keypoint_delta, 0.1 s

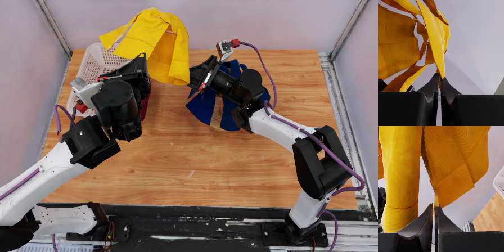R -44 615 518, -87 -29 40, -7 87 48, 4. L -125 496 463, -14 3 99, -4 -100 2, 2. Camera 962, -2 87 50, 100 2 0

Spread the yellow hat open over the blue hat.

R510493500495506494497497492 L494481500502509500502500499
